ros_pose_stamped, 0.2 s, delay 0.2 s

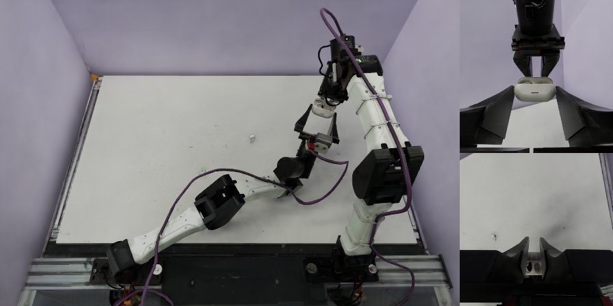R 457 -289 234, 57 -16 -81, -36 -93 -7, 17. L 401 -264 228, 69 -32 65, -36 -93 -8, 68. Camera -169 6 949, 52 0 -86, -1 -100 -1
right_pose: {position: {x: 0.4571, y: -0.2891, z: 0.2342}, orientation: {x: 0.932, y: -0.183, z: 0.311, w: 0.023}}
right_gripper: {position: 0.0169}
left_pose: {position: {x: 0.4009, y: -0.2643, z: 0.2282}, orientation: {x: 0.403, y: -0.112, z: 0.896, w: 0.151}}
left_gripper: {position: 0.0679}

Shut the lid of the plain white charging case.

right_pose: {position: {x: 0.4475, y: -0.2854, z: 0.2350}, orientation: {x: 0.933, y: -0.188, z: 0.307, w: 0.025}}
right_gripper: {position: 0.0160}
left_pose: {position: {x: 0.4011, y: -0.2644, z: 0.2273}, orientation: {x: 0.402, y: -0.111, z: 0.896, w: 0.148}}
left_gripper: {position: 0.0269}
